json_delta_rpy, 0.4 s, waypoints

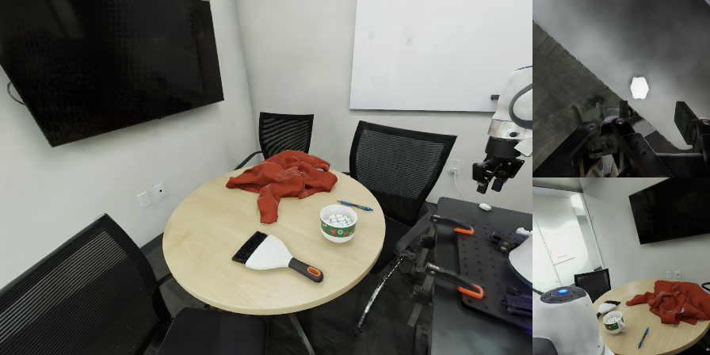R 80 -279 142, -3 7 -100, 75 66 2, 46. Camera 295 570 570, 54 -69 -47, -82 -56 -11

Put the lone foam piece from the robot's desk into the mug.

{"arm": {"position": {"x": -9.5, "y": 4.1, "z": -53.6}, "rotation": {"roll": 0.3, "pitch": 2.3, "yaw": 5.2}, "grip": 0.52}}
